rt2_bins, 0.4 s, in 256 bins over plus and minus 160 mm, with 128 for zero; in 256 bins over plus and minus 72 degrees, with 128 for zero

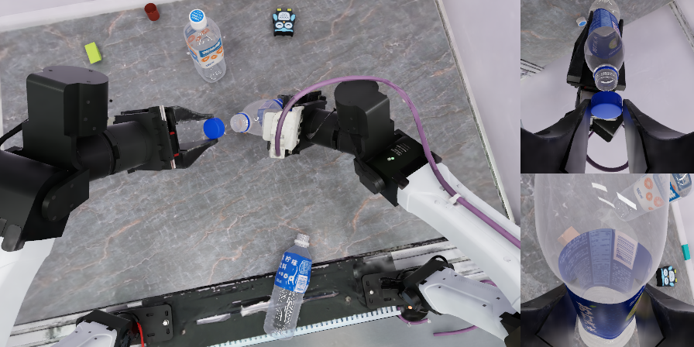R 367 -69 165, 49 75 -45, 81 -20 55, 48. L 308 57 290, 35 -56 -75, 90 -1 43, 29. Camera 145 -5 753, 19 -2 -98, -14 -99 0

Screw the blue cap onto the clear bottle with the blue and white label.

0 128 128 128 128 128 128 241 128 128 129 128 128 128 254
